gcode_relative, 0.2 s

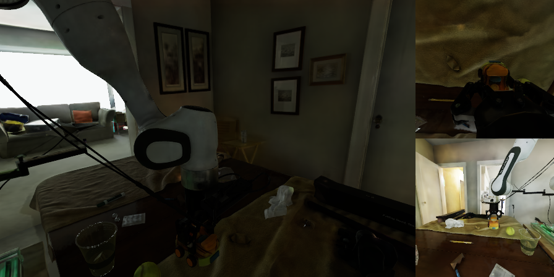R 444 -115 90, 0 0 -100, -99 -12 0, 66. Camera 167 -456 479, 65 72 -25, 74 -67 -2

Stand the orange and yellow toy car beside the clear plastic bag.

G91 G1 X18.4 Y16.7 Z3.6 A-0.1 B-0.1 C-5.9 S26.0
